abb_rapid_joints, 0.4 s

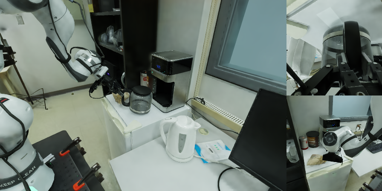R joints 36 19 -6 -127 -65 135 129, 550 189 137, 50 -48 -72, 69 72 -1, 28. Camera 110 -490 576, 59 64 -50, 74 -68 0
MoveAbsJ [36.3,18.7,-5.5,-126.5,-65.0,134.9,129.3], vmax, fine, tool0;
g_MoveTo 27.8;

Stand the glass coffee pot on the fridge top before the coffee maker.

MoveAbsJ [37.4,12.4,-5.4,-136.6,-73.4,138.4,134.5], vmax, fine, tool0;
g_MoveTo 0.4;
